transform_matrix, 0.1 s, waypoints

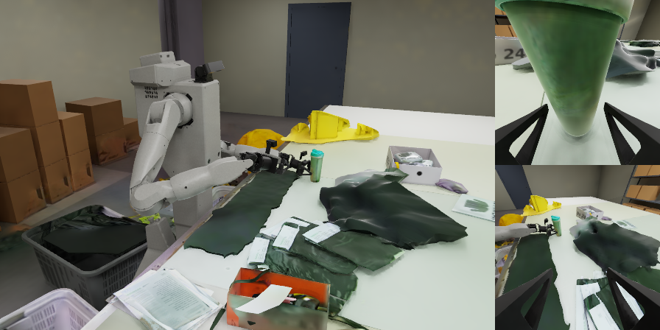R 522 -128 309, 40 86 -30, 91 -42 1, 89. L 571 491 59, 95 -26 -18, -26 -97 0, 89. Camera 928 -1651 881, -32 88 -34, 94 34 0
right matrix: 0.118 0.907 0.405 0.522 0.280 -0.421 0.863 -0.128 0.953 0.012 -0.303 0.309; gripper: 0.089
left matrix: 0.172 -0.261 0.950 0.571 -0.048 -0.965 -0.256 0.491 0.984 -0.002 -0.179 0.059; gripper: 0.089

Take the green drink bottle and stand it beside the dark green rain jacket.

right matrix: 0.119 0.907 0.405 0.522 0.280 -0.422 0.862 -0.128 0.952 0.011 -0.304 0.309; gripper: 0.090
left matrix: 0.152 -0.261 0.953 0.571 -0.050 -0.965 -0.256 0.491 0.987 -0.008 -0.160 0.063; gripper: 0.090
